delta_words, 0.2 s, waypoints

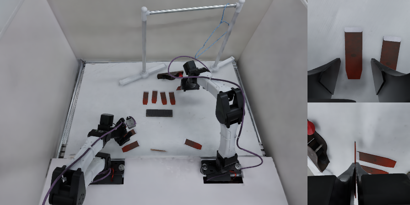R 182 899 627, 2 93 36, 7 35 -93, 2. L -155 946 335, 58 73 35, 52 0 -85, 55. Camera 978, 0 87 50, 100 0 0

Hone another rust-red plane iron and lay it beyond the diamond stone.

R up 2 tipaway 1 ccw 1 close 2 L down 2 near 2 cw 1 open 1
